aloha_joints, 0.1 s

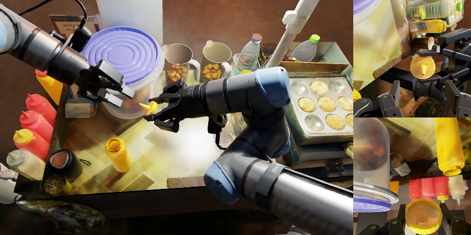R joints -48 -83 -136 -1 116 157, 384 22 274, 22 79 -57, -97 25 -3, 46. L joints -74 -85 -104 -116 47 45, 395 85 313, -22 -78 -59, -16 -57 81, 60. Camera 75 3 766, 50 -8 -86, -7 -100 5
[-1.295, -1.490, -1.817, -2.020, 0.815, 0.784, 0.68, -0.843, -1.445, -2.369, -0.025, 2.019, 2.736, 0.52]

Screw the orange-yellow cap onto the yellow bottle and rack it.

[-1.313, -1.481, -1.839, -1.989, 0.802, 0.762, 0.68, -0.828, -1.443, -2.377, 0.012, 2.023, 2.795, 0.06]
